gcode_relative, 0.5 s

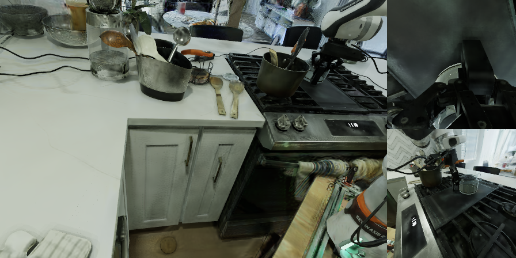R 372 -555 94, 9 -24 -97, 93 36 -1, 26. Camera 228 617 456, 44 -65 -63, -75 -64 14

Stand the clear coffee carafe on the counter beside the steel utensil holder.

G91 G1 X-15.7 Y13.5 Z52.8 A0.0 B0.0 C-0.1 S0.0
